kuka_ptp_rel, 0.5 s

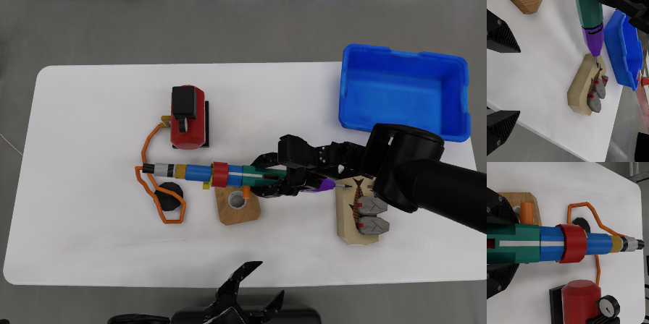R joints 86 -150 -41 -78 -73 -14 28, 473 -24 97, 3 72 -70, 100 -4 0, 46. L joints 143 131 79 -122 42 6 34, 253 -53 62, 52 -69 -50, -79 -61 0, 71. Camera 302 -1 849, 27 1 -96, 0 -100 -1

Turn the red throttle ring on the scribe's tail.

R: PTP_REL {A1 -2.98, A2 4.64, A3 2.61, A4 -11.51, A5 3.23, A6 0.85, A7 -6.76}
R: GRIP(35.0)
L: GRIP(71.6)
